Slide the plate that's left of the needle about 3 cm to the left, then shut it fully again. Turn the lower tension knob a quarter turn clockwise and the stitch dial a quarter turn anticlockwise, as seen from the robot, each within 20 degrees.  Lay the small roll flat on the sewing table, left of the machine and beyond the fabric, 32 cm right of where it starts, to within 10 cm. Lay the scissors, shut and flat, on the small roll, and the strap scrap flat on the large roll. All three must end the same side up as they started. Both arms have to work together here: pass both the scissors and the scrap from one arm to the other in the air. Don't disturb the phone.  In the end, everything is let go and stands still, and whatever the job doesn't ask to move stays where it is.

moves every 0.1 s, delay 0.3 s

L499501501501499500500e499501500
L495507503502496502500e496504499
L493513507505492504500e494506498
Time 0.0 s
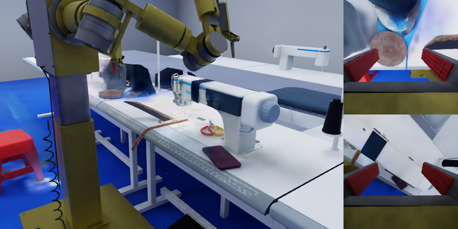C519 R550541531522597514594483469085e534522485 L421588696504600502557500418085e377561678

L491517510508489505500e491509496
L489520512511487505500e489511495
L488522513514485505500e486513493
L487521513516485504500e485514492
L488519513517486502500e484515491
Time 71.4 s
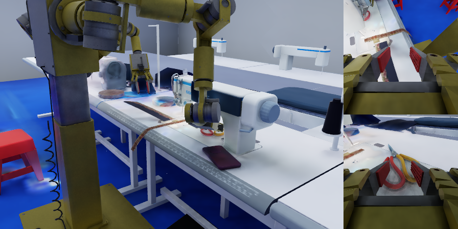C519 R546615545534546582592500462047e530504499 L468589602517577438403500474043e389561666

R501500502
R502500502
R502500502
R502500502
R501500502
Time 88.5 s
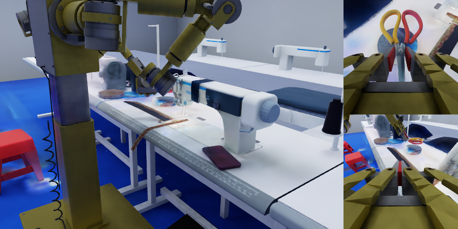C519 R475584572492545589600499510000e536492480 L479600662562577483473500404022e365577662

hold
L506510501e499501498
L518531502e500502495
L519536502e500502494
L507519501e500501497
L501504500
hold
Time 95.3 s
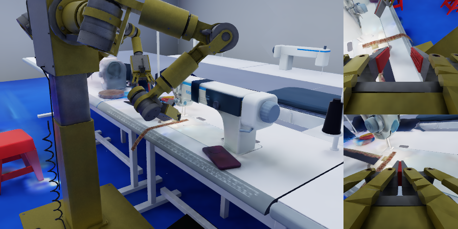C519 R510606550541550577585510448000e534518483 L470590593517577438403500474046e392561662

R527503495502514498500e497518498
R547506483503525496500e493536495
R554512466501533494500e489546491
R547514451499534493500e486548490
R534511447497528494500e487539489
R516508463496517497500e491523491
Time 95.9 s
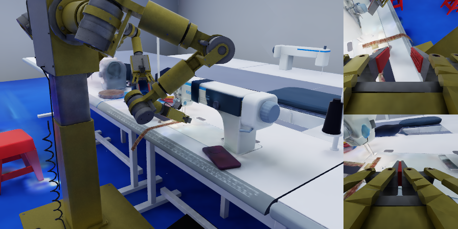C519 R525607545563545563568507427000e533526481 L470590593517577438403500474046e392561662

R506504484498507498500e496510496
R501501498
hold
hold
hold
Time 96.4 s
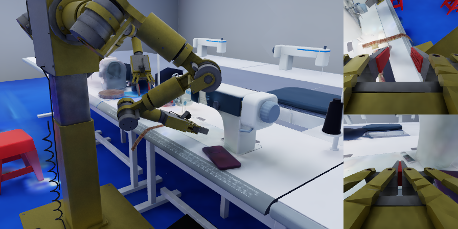C519 R538611527584541535539500408000e528541477 L470590593517577438403500474046e392561662

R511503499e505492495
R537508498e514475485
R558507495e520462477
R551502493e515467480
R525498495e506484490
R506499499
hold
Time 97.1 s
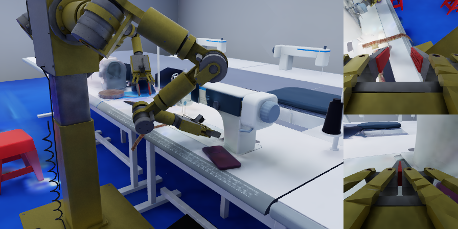C519 R553614526584541536539499408000e532533473 L470590593517577438403500474046e392561662

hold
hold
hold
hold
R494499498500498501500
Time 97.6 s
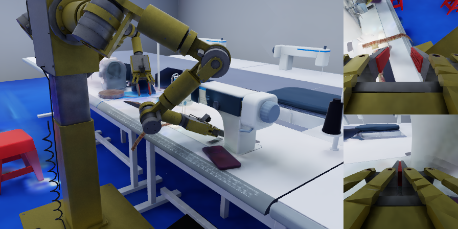C519 R557614525584540535539499408000e534529470 L470590593517577438403500474046e392561662

R488497497499497502500
R487497496499497502500
R488498497499497502500
R489498496499497502500
R492498497499497501500
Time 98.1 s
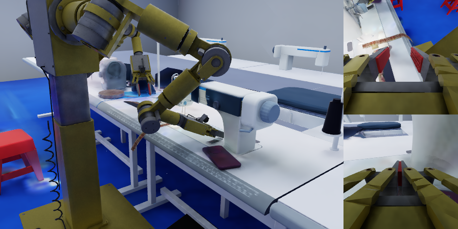C519 R554614525583542537541500409000e534529470 L470590593517577438403500474046e392561662

R493499496499497502540
R493500496499497502540
R494500496499497502537
R494500496499497502517
R495499496499497501500
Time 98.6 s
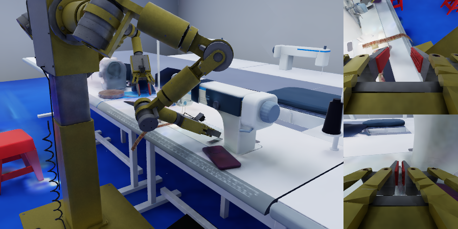C519 R548613523579545542547500412016e535526467 L470590593517577438403500474046e392561662

R495500497499497501500
R496500497499497501500
R497500497499498501500
R497500497499498501500
R497499498
